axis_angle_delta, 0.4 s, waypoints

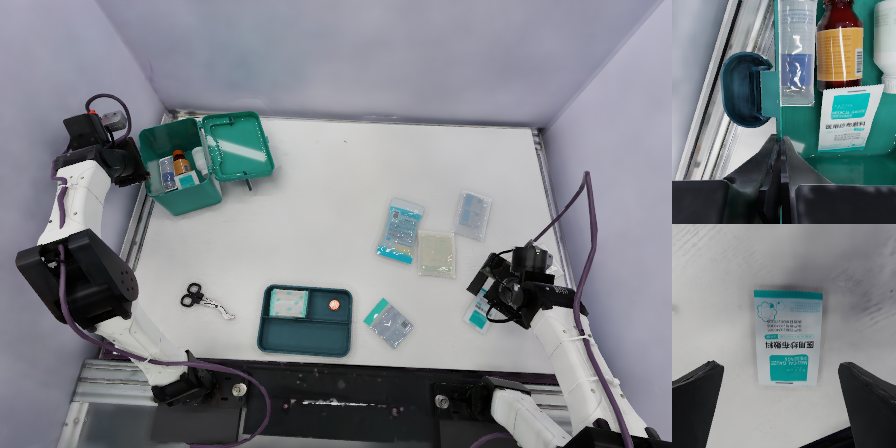R 219 -345 62, 31 -20 -93, -56 -83 0, 81. L 474 513 123, 56 18 -81, 37 -93 5, 2. Camera 49 10 866, 39 2 -92, 5 -100 0

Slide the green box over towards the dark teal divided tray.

right position: 0.3 -0.9 -0.5; rotation: -0.88 -0.46 0.13 1.6; gripper: 8.2
left position: -0.5 -0.1 -0.4; rotation: -0.27 0.94 -0.21 1.3; gripper: 0.0
